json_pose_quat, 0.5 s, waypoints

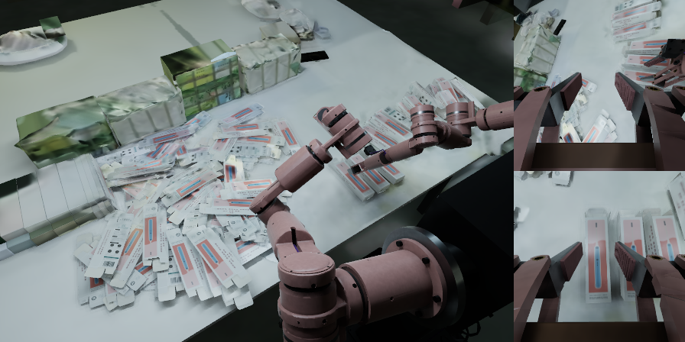R 381 -112 80, 52 -2 -86, -4 -100 0, 47. L 455 -12 257, 47 -50 -73, -88 -28 -38, 50. Camera -84 573 962, 55 -33 -77, -51 -86 0
{"right": {"position": [0.381, -0.112, 0.080], "rotation": [0.003, 0.963, -0.019, 0.268], "gripper": 0.047}, "left": {"position": [0.455, -0.012, 0.257], "rotation": [0.043, 0.711, -0.599, 0.367], "gripper": 0.050}}

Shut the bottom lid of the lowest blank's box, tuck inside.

{"right": {"position": [0.382, -0.111, 0.095], "rotation": [0.000, 0.963, -0.019, 0.270], "gripper": 0.045}}
